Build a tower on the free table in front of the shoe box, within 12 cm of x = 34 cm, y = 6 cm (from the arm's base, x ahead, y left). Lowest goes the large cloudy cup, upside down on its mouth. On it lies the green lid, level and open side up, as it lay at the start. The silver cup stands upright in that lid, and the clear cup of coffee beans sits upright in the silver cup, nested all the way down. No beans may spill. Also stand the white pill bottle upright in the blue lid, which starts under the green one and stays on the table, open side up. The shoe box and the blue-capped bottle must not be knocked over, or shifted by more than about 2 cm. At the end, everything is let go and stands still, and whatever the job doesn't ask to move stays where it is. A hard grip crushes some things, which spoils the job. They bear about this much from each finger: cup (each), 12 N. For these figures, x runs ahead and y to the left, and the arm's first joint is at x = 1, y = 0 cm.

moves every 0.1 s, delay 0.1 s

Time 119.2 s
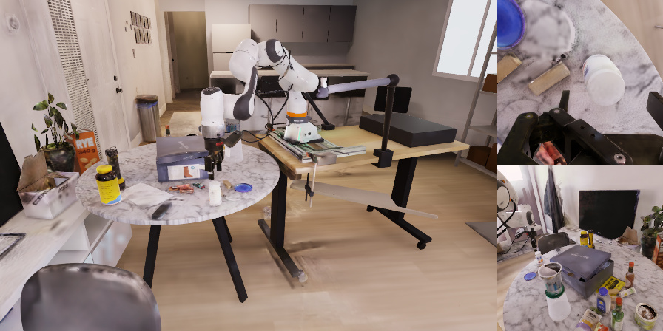C522 R461621528500600500472500404082e512506624

R497507499
R499505499
R500503498
hold
hold
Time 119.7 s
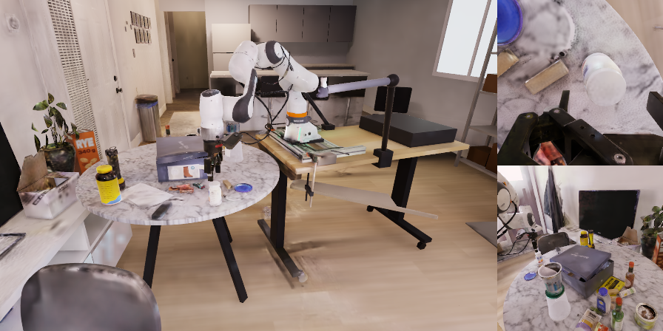C522 R460623527500600500474500403082e512507624

R501498500
R501498501
R501499502
R501499502
R501499502
R502499501
R502499501
R501510501
R500521500
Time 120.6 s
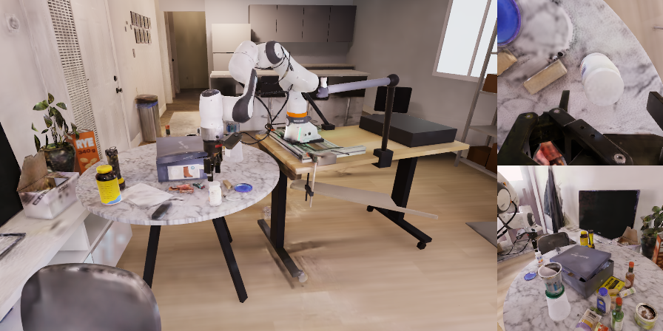C522 R460623527500600500474500403082e512508623

R500530500
R500534498
R499532495
R497526494
R496517493
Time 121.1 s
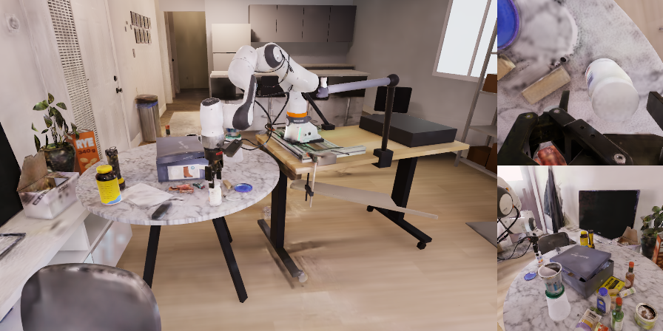C522 R461632528501600501474501404082e511512622

R496513494
R496511494
R497512495
R497513495
R498514495
